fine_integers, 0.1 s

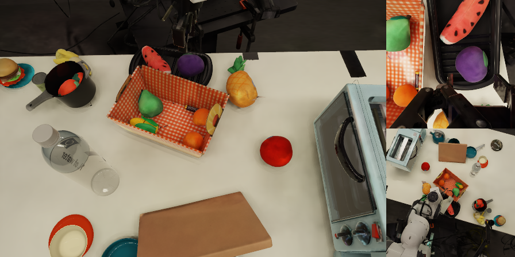R 330 -197 144, 0 -6 -100, -77 63 -4, 61. Camera 806 -366 631, -42 16 -89, 38 92 -2
32994,-19686,14401,13336,-28140,863,6122

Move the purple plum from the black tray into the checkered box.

32638,-18613,13392,14163,-27984,119,6163
